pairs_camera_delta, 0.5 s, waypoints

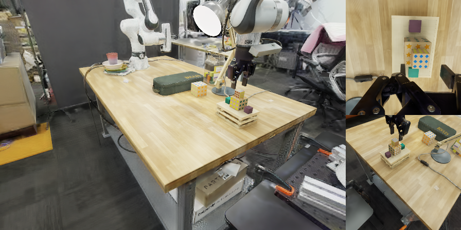R 286 -129 823, 0 87 50, -86 25 -43, 60. Camera 460, -1 -87 -49

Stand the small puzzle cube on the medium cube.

position x=+5 y=-52 z=-37 rotation rx=-0.6 ry=+1.0 rz=+0.1 grip=+27
